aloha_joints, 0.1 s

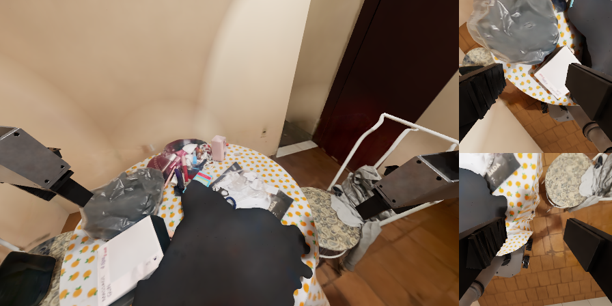R joints 90 31 -14 -110 110 102 66, 563 -328 205, 21 4 -98, 17 -99 -1, 72. L joints -90 31 -1 -119 -121 111 -80, 568 332 245, 20 -4 -98, -18 -98 1, 72. Base. Head 0 37. Camera 366 0 503, 80 0 -60, 0 -100 0
[-1.571, 0.534, -0.025, -2.072, -2.115, 1.940, -1.392, 1.00, 1.573, 0.537, -0.246, -1.922, 1.923, 1.783, 1.148, 1.00, 0.000, 0.000, 0.000, 0.000, 0.645]

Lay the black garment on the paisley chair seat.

[-1.571, 0.534, -0.025, -2.072, -2.115, 1.940, -1.391, 1.00, 1.574, 0.537, -0.246, -1.922, 1.923, 1.783, 1.147, 1.00, 0.010, 0.002, 0.001, 0.000, 0.644]
